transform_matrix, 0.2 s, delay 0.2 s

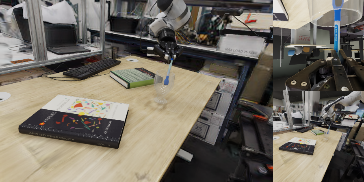R 480 -94 198, -45 79 -41, -88 -48 3, 8. Camera 329 557 349, 36 -83 -42, -89 -44 11
matrix: 0.177 -0.876 -0.449 0.480 -0.371 -0.482 0.794 -0.094 -0.912 0.027 -0.410 0.198; gripper: 0.008

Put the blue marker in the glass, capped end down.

matrix: 0.208 -0.865 -0.458 0.485 -0.354 -0.502 0.789 -0.095 -0.912 -0.002 -0.411 0.173; gripper: 0.000
